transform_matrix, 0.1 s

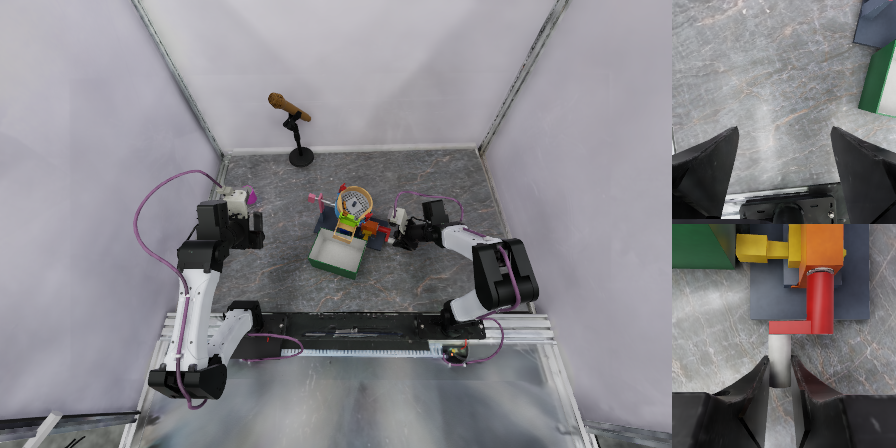R 281 -156 52, 26 73 -64, 95 -32 2, 18. L 216 293 238, 71 -7 -70, -10 -100 0, 77. Camera -173 0 971, 50 5 -87, 1 -100 -5
right matrix: 0.185 0.949 0.257 0.281 0.609 -0.316 0.728 -0.156 0.771 0.022 -0.636 0.052; gripper: 0.018
left matrix: 0.699 -0.098 0.708 0.216 -0.070 -0.995 -0.068 0.293 0.712 -0.002 -0.703 0.238; gripper: 0.077

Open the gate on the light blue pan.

right matrix: 0.198 0.945 0.259 0.283 0.632 -0.325 0.703 -0.162 0.749 0.025 -0.662 0.040; gripper: 0.000
left matrix: 0.700 -0.098 0.707 0.216 -0.070 -0.995 -0.068 0.293 0.711 -0.002 -0.703 0.238; gripper: 0.078
